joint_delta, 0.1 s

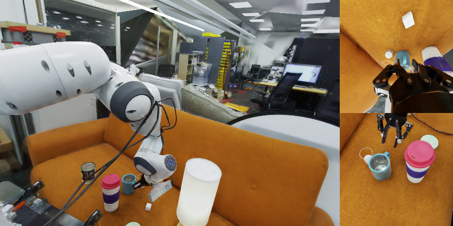R joints -29 76 16 -92 56 152 -148, 568 -37 88, 21 57 -79, -93 36 1, 48. Camera -60 -426 791, 88 34 -34, 38 -92 8

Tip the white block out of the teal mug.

R500508507502504515497496
